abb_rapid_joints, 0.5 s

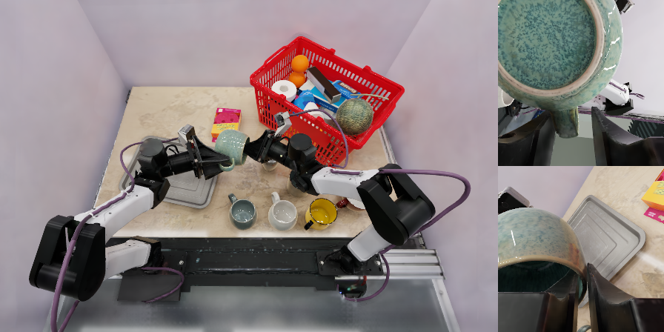R joints 35 94 40 49 -20 44, 326 23 189, 57 82 -9, 54 -46 -71, 10. L joints -14 70 27 38 55 -92, 242 78 242, 34 -94 -7, 13 -3 99, 36. Camera -108 11 855, 48 0 -88, 0 -100 0
T_ROB_R: MoveAbsJ [35.0,93.7,40.4,48.9,-19.7,43.6], vmax, fine, tool0;
T_ROB_R: g_MoveTo 9.9;
T_ROB_L: MoveAbsJ [-14.1,69.9,26.6,38.0,54.9,-91.6], vmax, fine, tool0;
T_ROB_L: g_MoveTo 36.1;

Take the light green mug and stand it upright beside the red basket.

T_ROB_R: MoveAbsJ [32.8,87.0,45.8,27.1,-23.5,27.4], vmax, fine, tool0;
T_ROB_R: g_MoveTo 0.3;
T_ROB_L: MoveAbsJ [0.9,62.8,24.8,32.0,60.7,-91.1], vmax, fine, tool0;
T_ROB_L: g_MoveTo 35.6;
